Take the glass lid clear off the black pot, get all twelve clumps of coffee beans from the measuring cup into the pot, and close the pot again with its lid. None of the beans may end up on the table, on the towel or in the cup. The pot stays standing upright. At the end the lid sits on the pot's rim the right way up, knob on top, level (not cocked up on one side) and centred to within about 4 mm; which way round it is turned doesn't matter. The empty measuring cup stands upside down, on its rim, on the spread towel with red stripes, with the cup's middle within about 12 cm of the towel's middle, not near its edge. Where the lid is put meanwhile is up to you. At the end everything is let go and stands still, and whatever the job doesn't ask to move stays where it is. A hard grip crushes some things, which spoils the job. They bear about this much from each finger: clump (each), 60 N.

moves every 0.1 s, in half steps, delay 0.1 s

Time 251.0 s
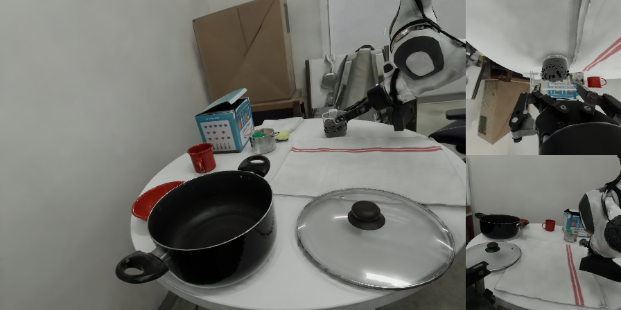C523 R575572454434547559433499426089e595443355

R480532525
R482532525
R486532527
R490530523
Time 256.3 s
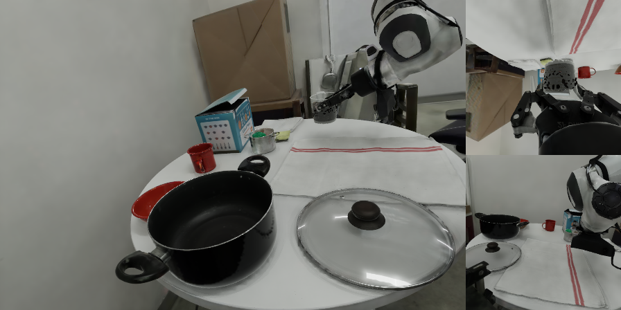C523 R557554444427544552441497420078e585431345

R464460442498486506490
R460460441497484508490
R450456433497480508490
R459462447500484506490
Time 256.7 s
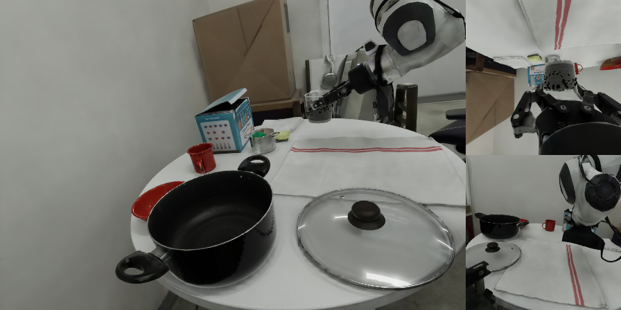C523 R551551435421542545447493415078e585425341

R455458445500484506490
R452456441499484508490e492468467
R446454432499480508490e492466465
R457462447500484506490
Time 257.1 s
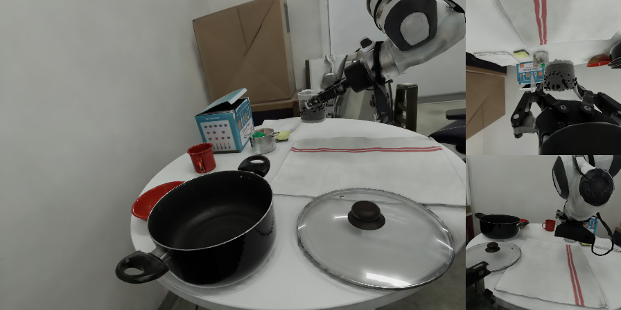C523 R543546426416540538455490411078e584421338

R459462445500484506490
R457458445500484506490
R452456437498482506490
R463462452500486506490
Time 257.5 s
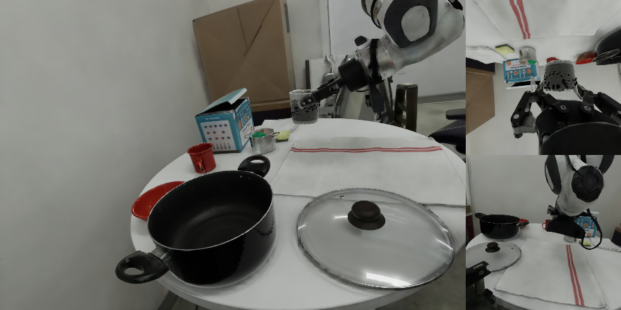C523 R536543417412538530463488408078e583418334

R457464447496486506490
R454468443494486506490
R446470434490484505490
R457474449492488505490
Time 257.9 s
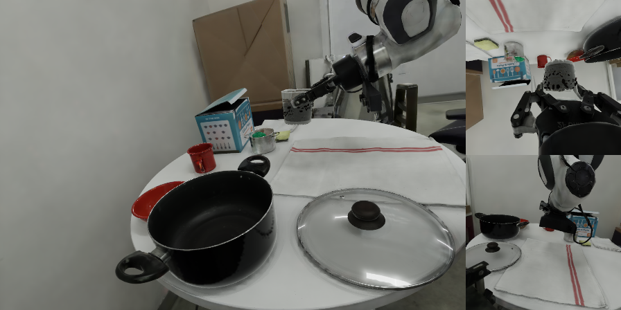C523 R529540408409536522471485405078e583415331

R453478447488488505490
R452482443484488505490
R444484434480488505490
R455486451484490503490
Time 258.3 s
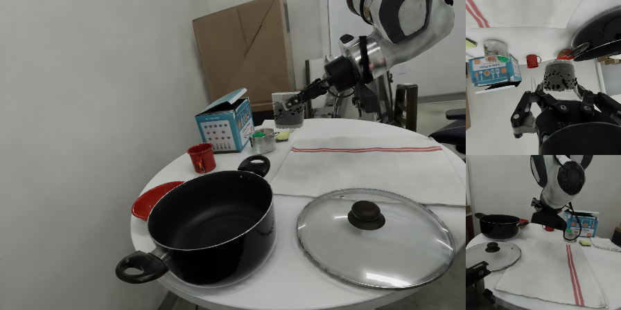C523 R521538399407535514478479405078e582413328

R453488449482490503490
R451488445482490501490
R446490438478490503490
R455490451482492501490
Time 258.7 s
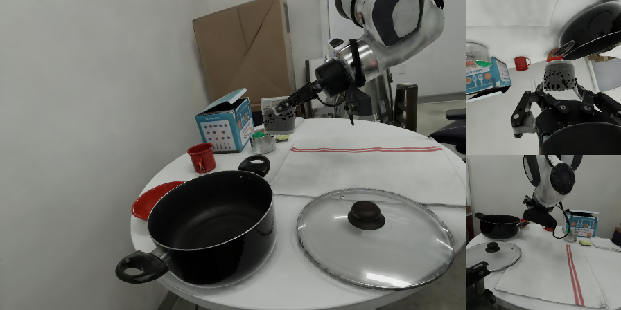C523 R514538390406534506484471406078e581413326

R453492449482492501490
R451492447480492501490
R446494438478490501490
R455492451482492499490
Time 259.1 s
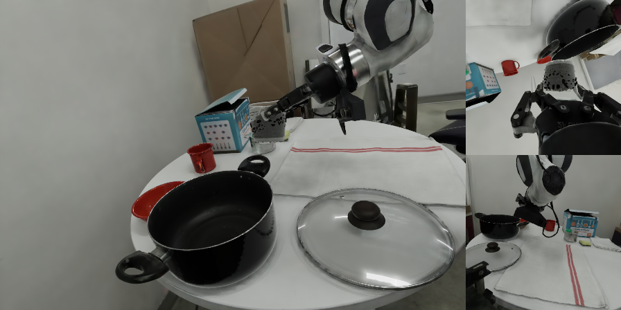C523 R506538380406533498489463408078e579412324

R453494451482490499490
R451494449480490499490
R444494442478490501490
R453494457482492499490
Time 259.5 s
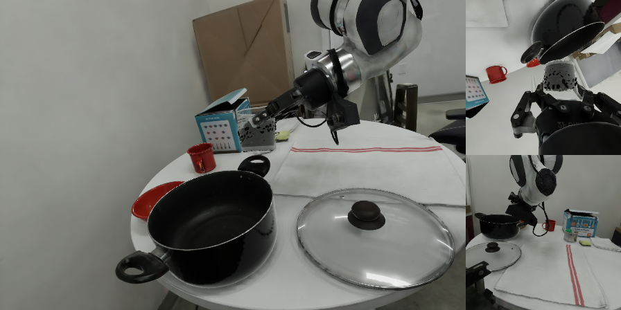C523 R499538371406532490495456411078e577413322

R449494455482490501490
R445496452480490501490
R437496446478488501490
R447500459482490499490
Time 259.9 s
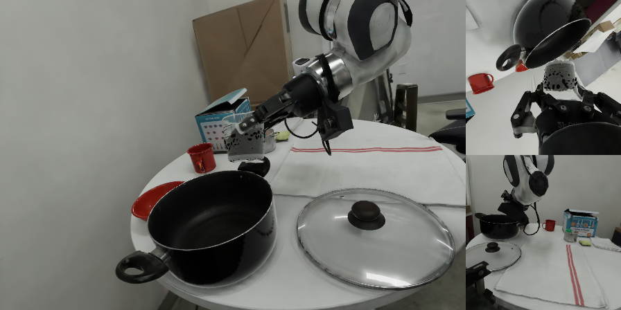C523 R492537361406530482500448414078e575413321

R443502456480490499490
R441506454480490499490
R435510450478488501490
R444512460482490499490
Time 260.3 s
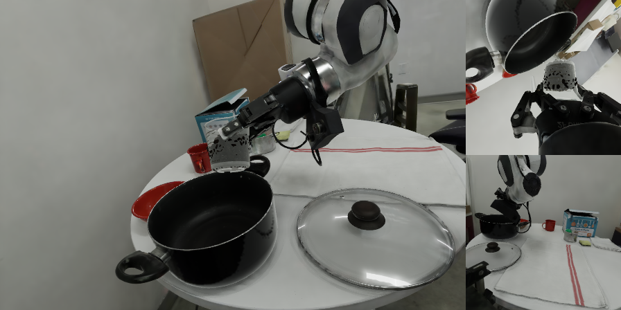C523 R484536352407527475504442419078e573413319

R448516467482490499490
R453516475484492499490
R457514479484492499490
R461514483486494499490
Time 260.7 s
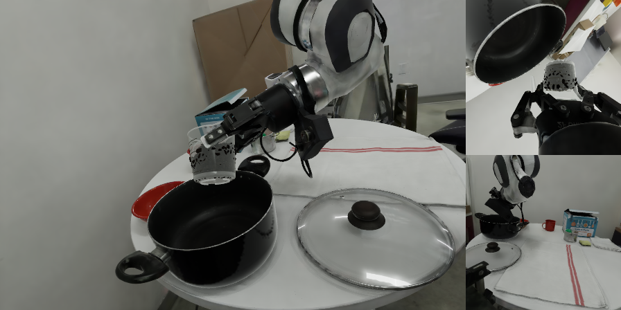C523 R479536345408525470508437423078e571415318

R465514488488494499490
R470514492490494499490
R472514496490496499490
R474514496490496499490
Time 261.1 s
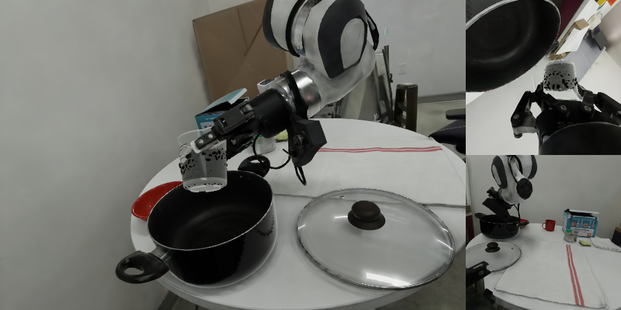C523 R476536341409524467510434425078e570416318

R474514496490496497490
R474512496492496497490
R476512498492496497490
R480512503494496498490e489518509
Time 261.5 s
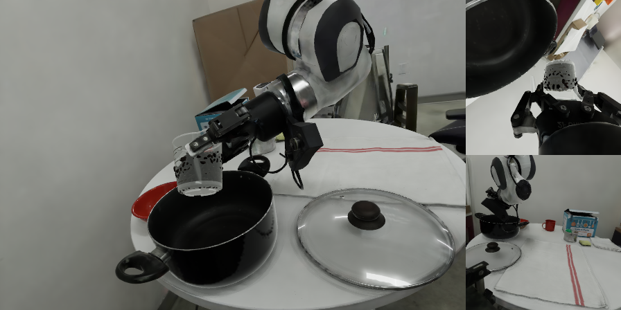C523 R474536339409523465511433427078e569417318

R484514507494498498490
R487514509
R489514515
R491514515
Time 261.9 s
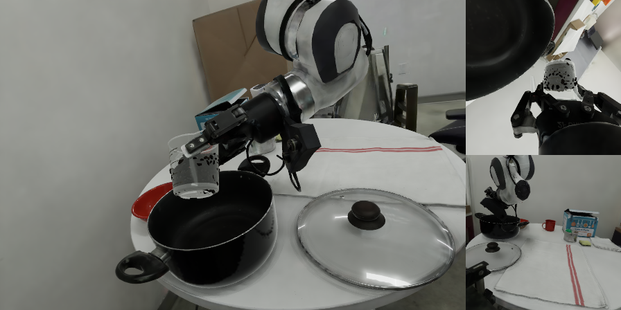C523 R473536338409522464512432428078e569417318

R491514515
R493512510
R496508506
R498504500
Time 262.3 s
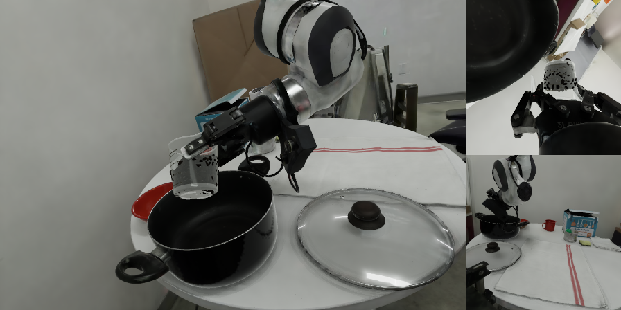C523 R472538340410523464511431429078e568419319

hold
hold
R500496498
R502496498
R502496498
R502496498
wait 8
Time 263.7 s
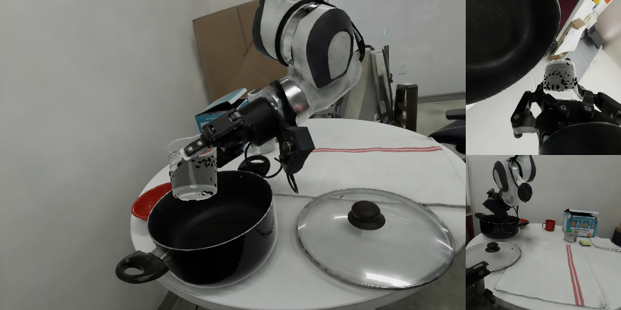C523 R472538340410523464511431429078e568419319

hold
hold
hold
hold
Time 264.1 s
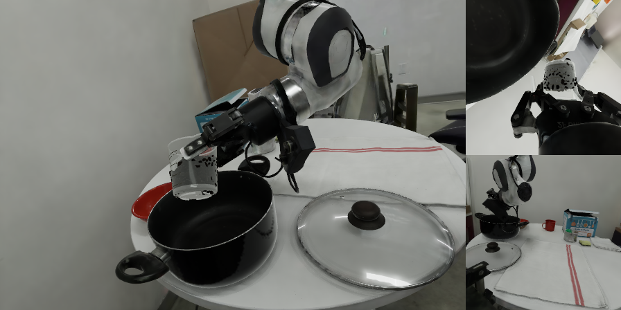C523 R472538340410523464511431429078e568419319

hold
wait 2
R498500502478504493490
R498500502457510483490
R498500502430518473490
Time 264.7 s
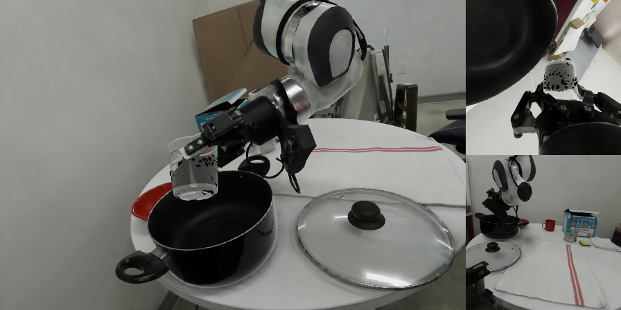C523 R472538340410523464508425434078e568419319

R500500502412522466490
R500500504402524462490
R502498506396526459490
R501498508398526461490
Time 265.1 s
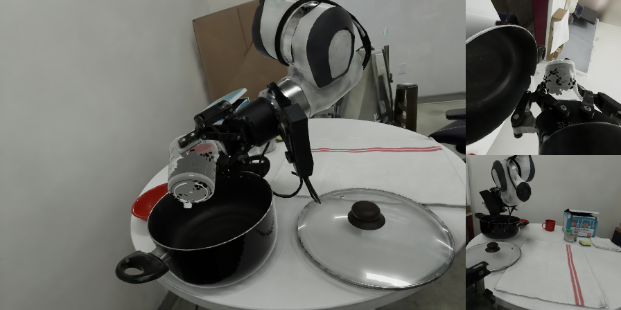C523 R472538339410523464486404474078e569418320

R501496508400526462490
R502498506404524464490
R502498506408522464490
R500498504410522466490
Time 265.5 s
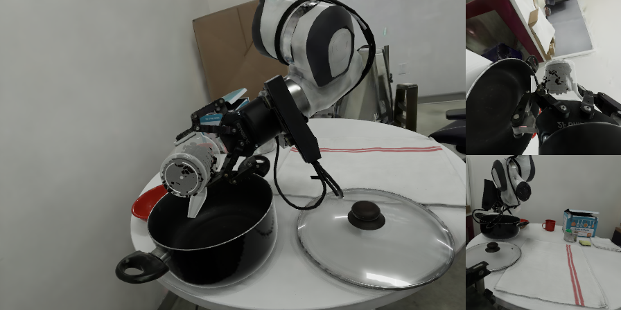C523 R472538340410523464467408523078e570418321

R500498506410522466490
R500498506406524464490
R500498506402524462490
R502500506398526459490
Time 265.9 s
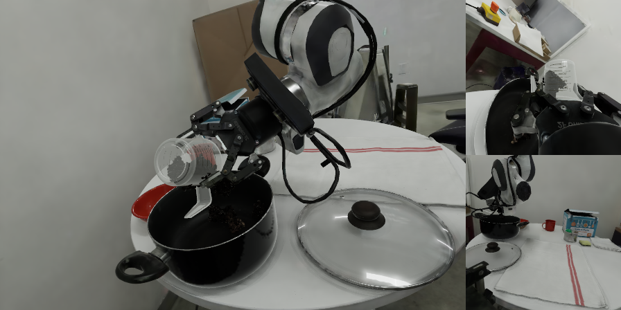C523 R472538340410523464458435564078e571418323

R502500506394526459490
R502502506400526462490
R502502506406524464490
R502502506435516476490
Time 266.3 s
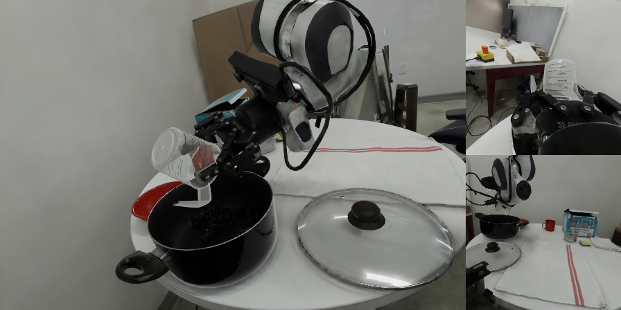C523 R472538340409523464460482590078e572418324

R502502504461510485490
R500502504478504493490
R500504504488502495490
R500504504492502497490
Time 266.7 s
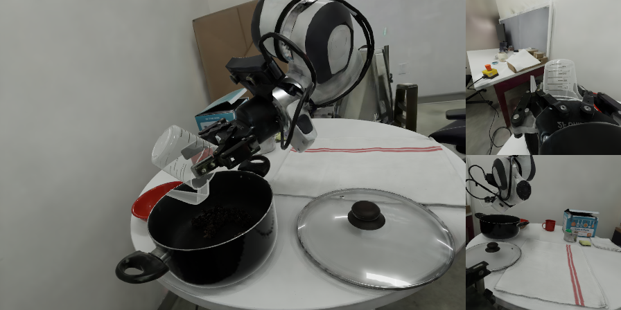C523 R472538340410523464462498593078e573418324

R500502506494502498490
R500502506
R500502504e507504512
R498502502e505504512
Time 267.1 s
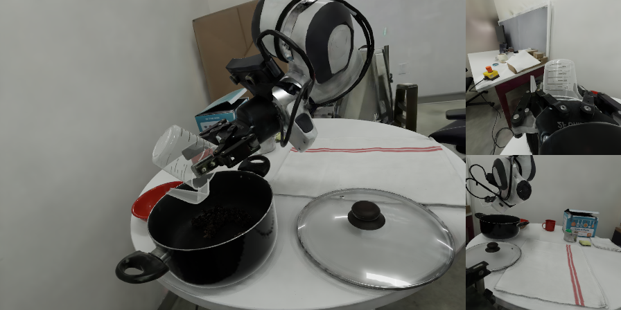C523 R472538340409523464463500593078e573418325

hold
R498502502
R496504502
R496504500
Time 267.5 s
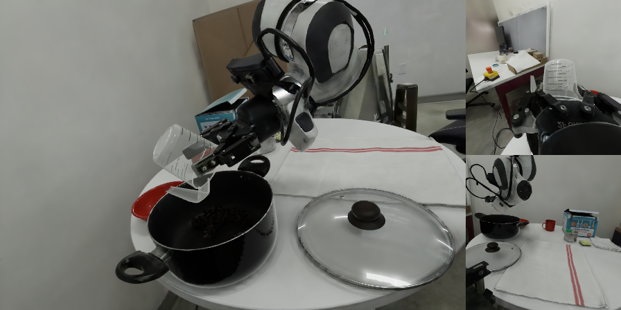C523 R472538340409523464463501593078e574418326

R496504500
R498504500
R500504500
R500504500
R500504500
R500504500
R500504500
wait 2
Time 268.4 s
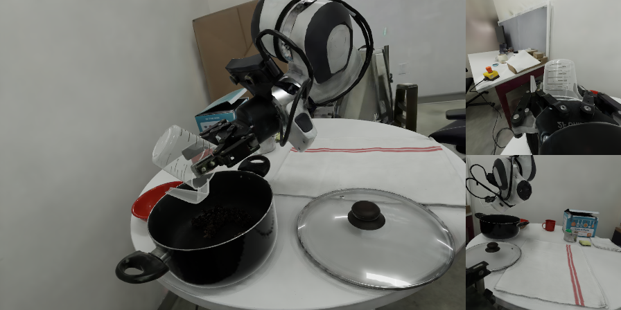C523 R472538340410523464463501593078e574418326

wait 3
R512500507
R521500513
R546502531
R569502544
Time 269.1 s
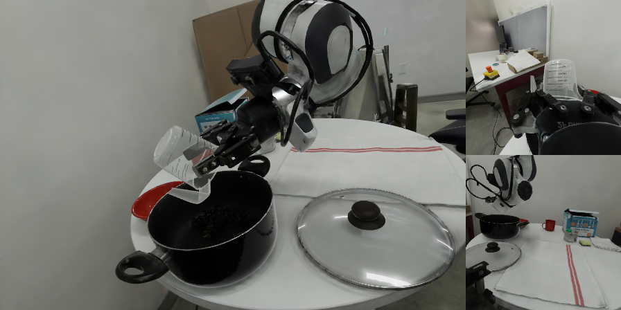C523 R473539342410524464463500593078e575418327

R566500538
R574496537498500502490
R578492535
R586490538498500500490
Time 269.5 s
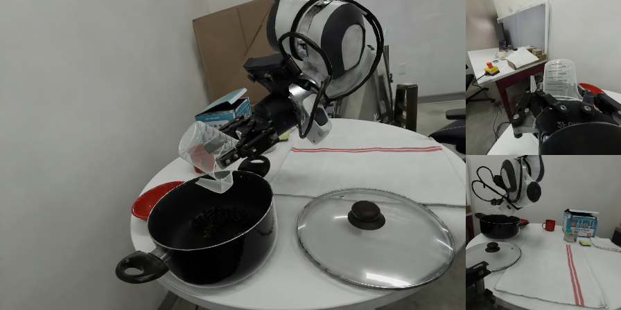C523 R483541350410525464463500593078e578418330

R568486526
R570484527
R574480527
R582480531
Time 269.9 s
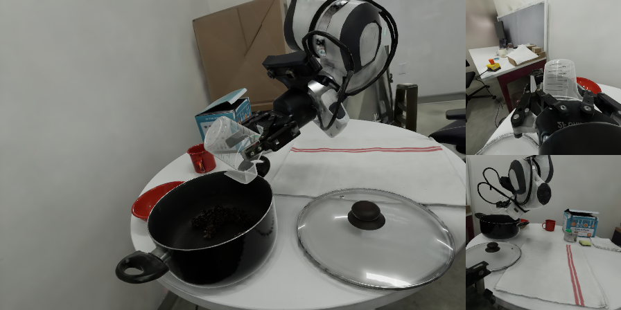C523 R493543356410527465463500593078e581418333

R567478524
R570476529498500502490
R574478529
R582478533
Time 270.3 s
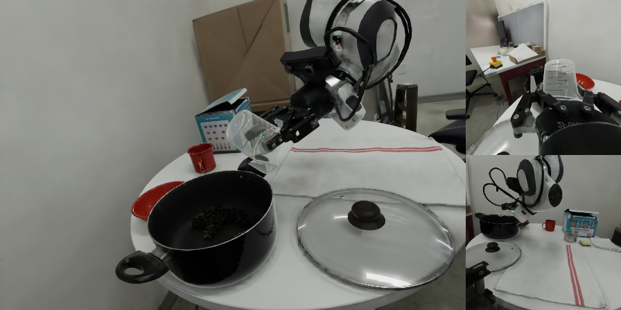C523 R503543362411528464463500593078e585418335

R565474524
R566478528
R568482530496500502490
R576488535
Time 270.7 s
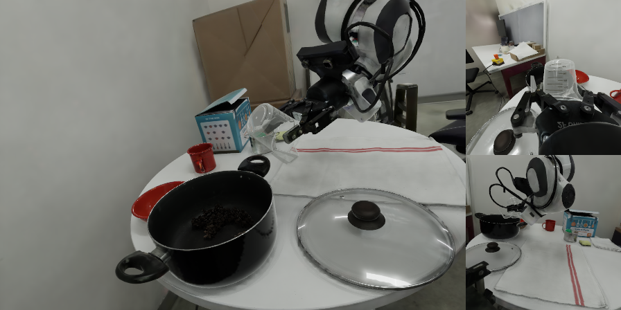C523 R513544368411528464463500593078e588418337

R558486528
R558496532496502502490
R558508534
R566518538
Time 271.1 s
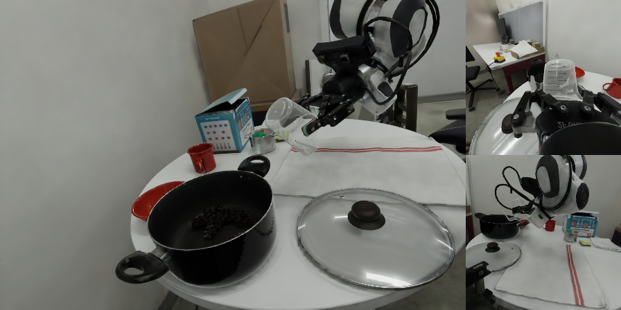C523 R523544373411530465464500593078e591419340

R569530542
R571538547498498504490
R571544547
R550530533
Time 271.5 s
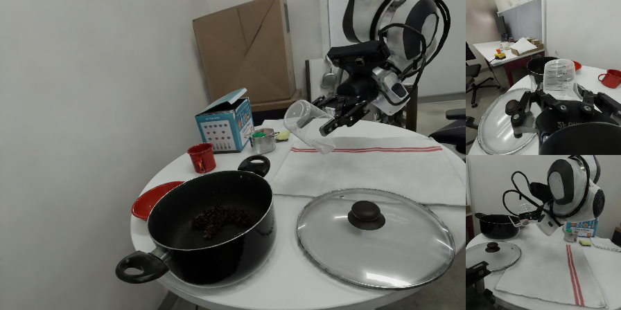C523 R534550380411531466464501593078e594424345

R548532531
R550534533500498504490
R558540538
R546528531
